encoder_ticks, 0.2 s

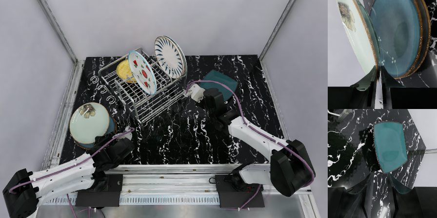R joints 30 73 43 -2 20 -38, 349 -191 171, 86 9 -51, 46 -59 67, 19. L joints -54 44 15 -39 -62 7, 181 317 102, 82 38 -43, -25 -45 -86, 6. Camera -169 11 963, 50 1 -86, 0 -100 -1
2387,2883,2537,2021,2270,1620,19,1429,2552,2224,1604,1339,2130,6

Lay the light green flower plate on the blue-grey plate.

2348,2914,2490,2109,2259,1486,20,1429,2552,2224,1604,1339,2130,0
